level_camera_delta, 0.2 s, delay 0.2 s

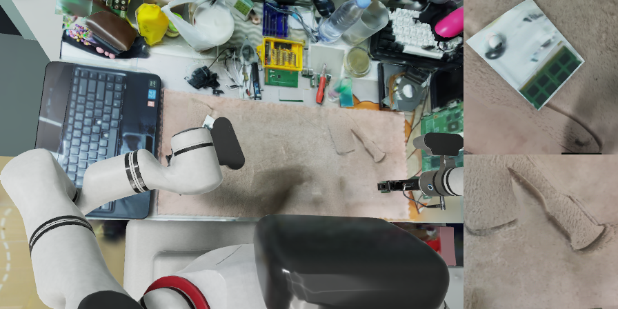R 623 818 43, -1 100 0, 100 1 2, 29. L 74 820 61, 1 100 -1, 35 -1 -93, 36. Camera 858, 24 96 13, 97 -24 0

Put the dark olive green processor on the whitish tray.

R449485509500502500489 L483483503501515500489
